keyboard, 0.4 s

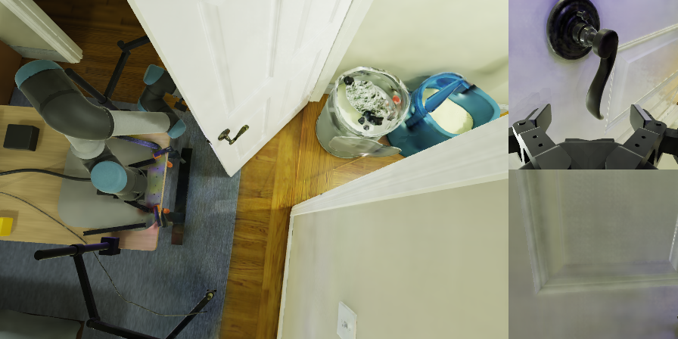R -152 1165 482, 79 58 -20, -45 77 46, 85. Camera 1323, 0 98 18, 100 0 0

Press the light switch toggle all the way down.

> a8 r5 s3 j1
